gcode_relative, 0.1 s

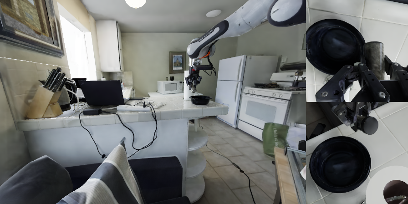R 630 -211 139, 10 -7 -99, 52 86 -1, 37. Camera 228 683 251, 66 -71 -22, -74 -67 -4

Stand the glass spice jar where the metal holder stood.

G91 G1 X2.0 Y7.0 Z-2.8 A-2.2 B-3.1 C-1.0 S0.0
